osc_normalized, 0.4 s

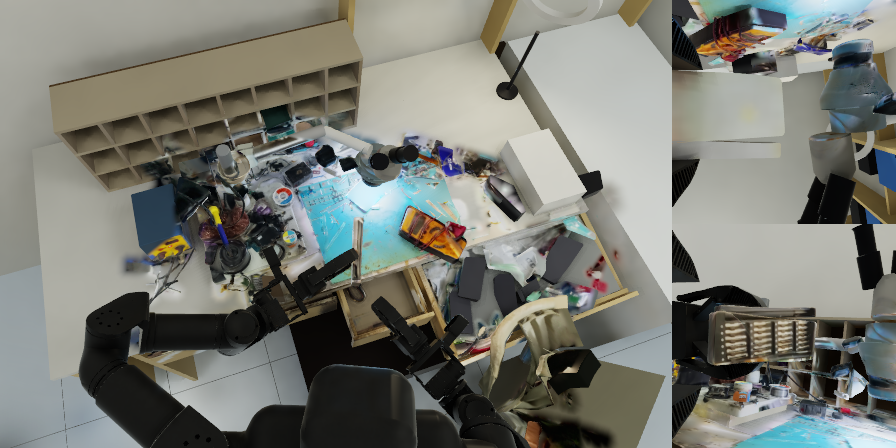R 337 -56 153, 71 69 13, 18 0 -98, 80. L 439 -8 169, 57 -82 5, -17 -6 98, 70. Camera 49 40 1222, 41 0 -91, 3 -100 2

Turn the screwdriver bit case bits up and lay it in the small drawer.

[0.064, 0.041, 0.006, 0.018, 0.005, -0.013, -0.70, -0.001, 0.003, 0.002, 0.000, 0.000, 0.000, 0.37]
